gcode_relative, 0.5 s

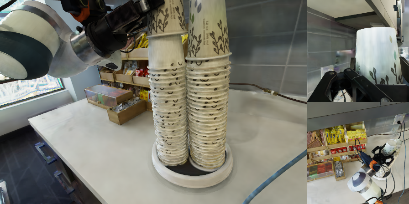R 480 -297 405, 42 -86 30, -90 -44 -1, 70. Camera 201 -502 341, 67 64 -38, 65 -75 -11

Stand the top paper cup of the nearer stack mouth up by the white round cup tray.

G91 G1 X0.0 Y-0.3 Z-0.3 A0.0 B0.0 C0.0 S70.1
